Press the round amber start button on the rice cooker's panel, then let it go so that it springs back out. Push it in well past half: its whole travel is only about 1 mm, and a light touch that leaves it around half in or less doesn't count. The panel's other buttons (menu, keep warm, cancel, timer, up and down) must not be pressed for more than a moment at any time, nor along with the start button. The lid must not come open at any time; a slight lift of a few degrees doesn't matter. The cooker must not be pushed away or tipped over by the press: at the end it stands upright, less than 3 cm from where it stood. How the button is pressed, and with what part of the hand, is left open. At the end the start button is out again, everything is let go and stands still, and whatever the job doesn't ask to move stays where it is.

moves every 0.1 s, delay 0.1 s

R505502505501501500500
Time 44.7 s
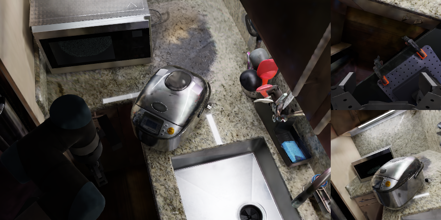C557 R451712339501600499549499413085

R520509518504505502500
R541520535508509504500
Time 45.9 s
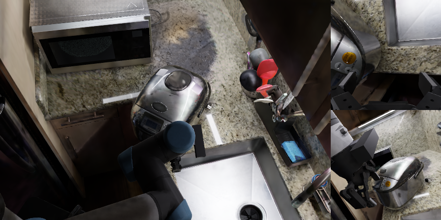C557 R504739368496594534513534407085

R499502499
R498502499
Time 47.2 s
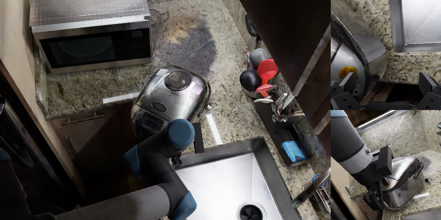C557 R505751377495594534513534407085

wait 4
R500502501
R500503502
R500503503
R500503503
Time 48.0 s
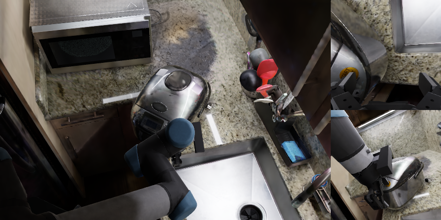C557 R505752378495594534513534407085

R500503502
R500503502
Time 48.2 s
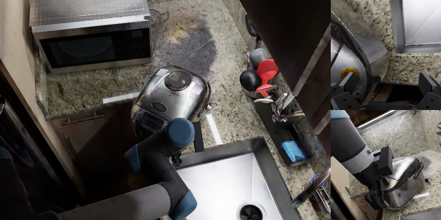C557 R505752378495594534513534407085

R500502501
R499502502
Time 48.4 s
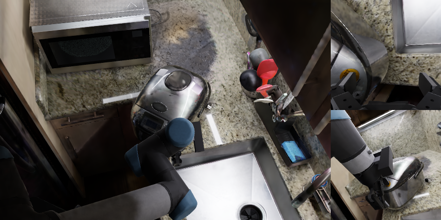C557 R505753378495594534513534407085

R499502502
R499503502
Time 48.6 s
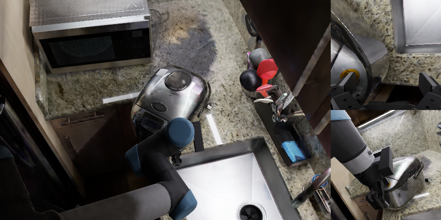C557 R505753379495594534513534407085

R500503502
R500503502
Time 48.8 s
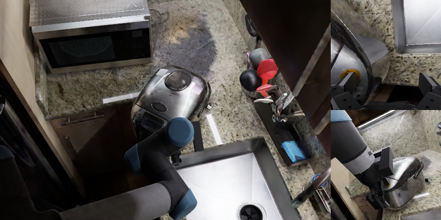C557 R505753379495594534513534407085

R500502502
R500502502
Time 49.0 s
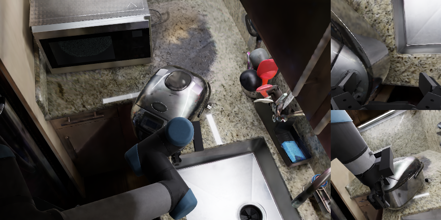C557 R505754379495594534513534407085

R500503502
R499503501
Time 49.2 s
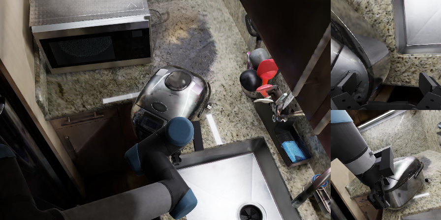C557 R505754380495594534513534407085

hold
hold
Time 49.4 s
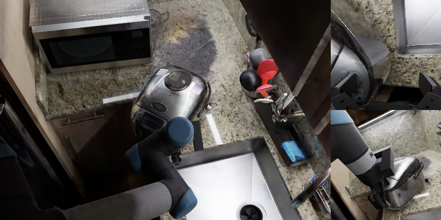C557 R505754380496594534513534407085

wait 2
R503490490
R507467468
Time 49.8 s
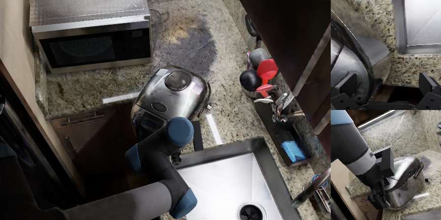C557 R505754380496594534513534407085

R509446448
R506448450
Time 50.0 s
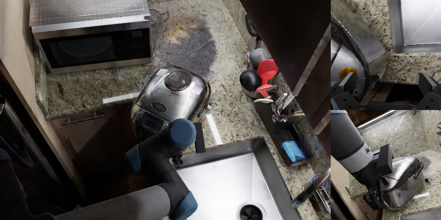C557 R506748374495594533513534407085

R502471472
R501490492
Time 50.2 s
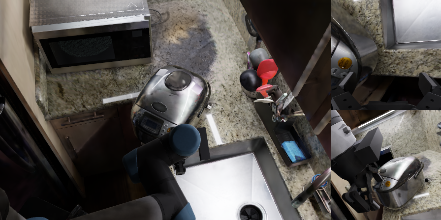C557 R507739365495594534513534407085

R501498500
hold
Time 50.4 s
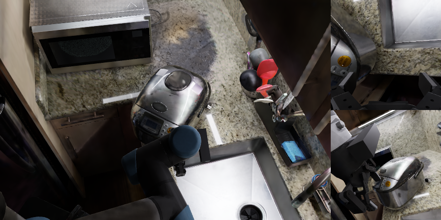C557 R507738364495594534513534407085

hold
hold
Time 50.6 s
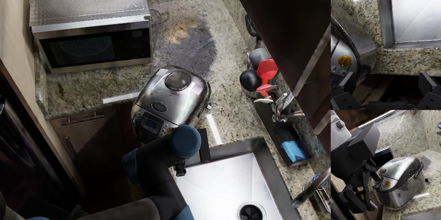C557 R507738364495594534513534407085

hold
hold
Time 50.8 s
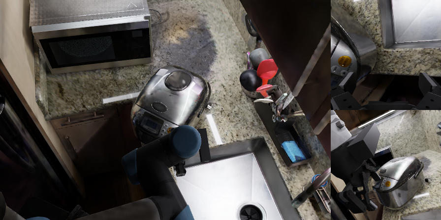C557 R507738364495594534513534407085

hold
hold
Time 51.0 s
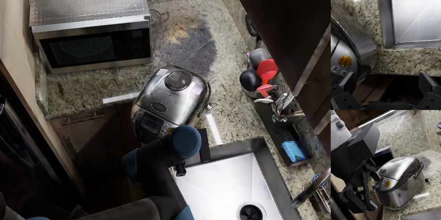C557 R507738364495594534513534407085

hold
hold
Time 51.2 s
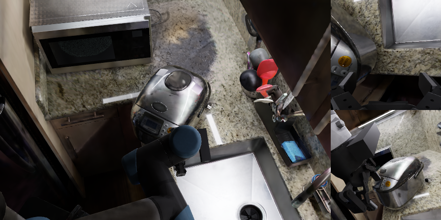C557 R507738364495594534513534407085

hold
hold
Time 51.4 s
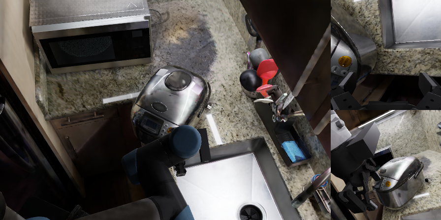C557 R507738364495594534513534407085

done
